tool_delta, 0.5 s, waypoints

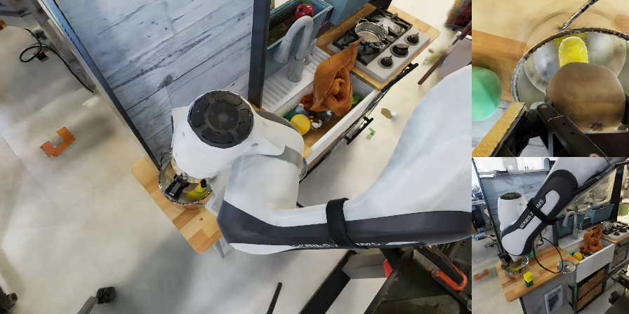R -113 549 224, -30 94 18, -51 0 -86, 62. Camera 616, 0 90 45, 100 0 0

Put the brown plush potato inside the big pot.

R500500500500500500524
